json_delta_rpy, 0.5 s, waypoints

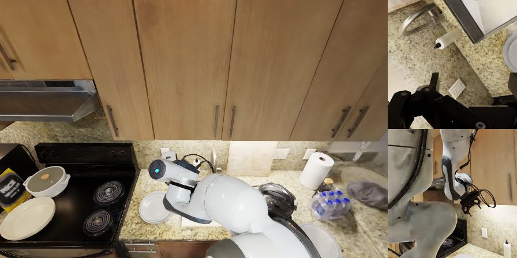R 498 172 538, 64 -8 -77, -64 50 -59, 87. Camera -124 4 1273, 81 13 -57, 16 -99 0

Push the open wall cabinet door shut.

{"done": true}
